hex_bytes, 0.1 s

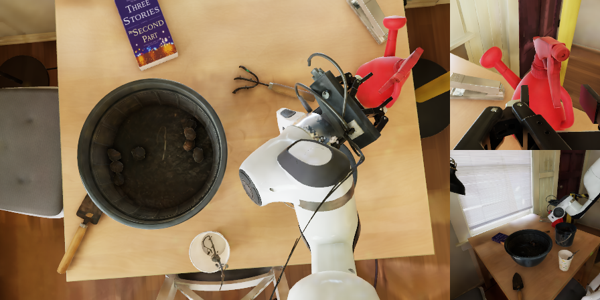R 270 750 181, 75 35 56, 60 0 -80, 57. Camera 947, -4 100 8, 100 4 0

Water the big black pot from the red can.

8087F186A7F08058055C7
